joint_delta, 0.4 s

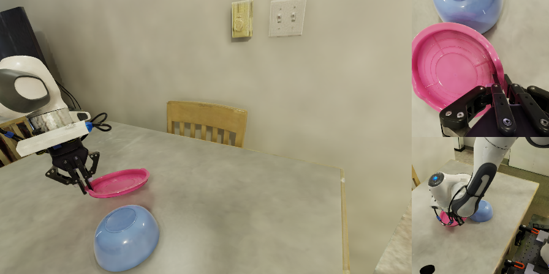R joints 13 18 -2 -133 -25 142 -28, 486 54 77, -6 -28 -96, -85 52 -10, 12. Camera 280 -467 435, 76 46 -46, 49 -87 -7

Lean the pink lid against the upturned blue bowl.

R457540495587518355396488
